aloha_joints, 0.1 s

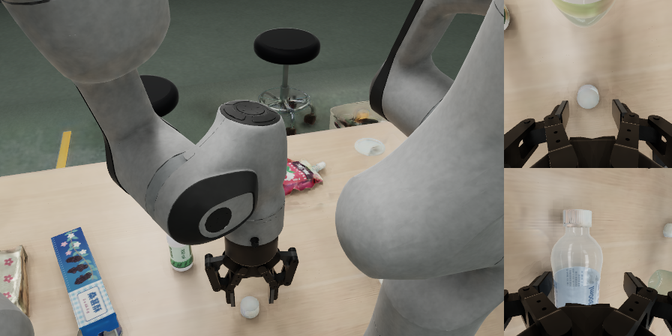R joints -1 -8 -31 -174 39 145 67, 216 -304 47, 1 50 -87, -1 87 49, 85. L joints -38 3 -25 -162 1 164 -101, 160 -77 48, -2 0 -100, -14 -99 0, 52. Camera -247 22 629, 76 -19 -62, -24 -97 0
[-0.658, 0.057, -0.438, -2.827, 0.015, 2.868, -1.756, 0.61, -0.019, -0.136, -0.542, -3.035, 0.681, 2.530, 1.162, 1.00]

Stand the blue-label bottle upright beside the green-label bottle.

[-0.680, -0.285, -0.451, -2.858, -0.245, 2.585, -1.535, 0.61, -0.001, -0.066, -0.546, -3.011, 0.723, 2.554, 1.117, 1.00]
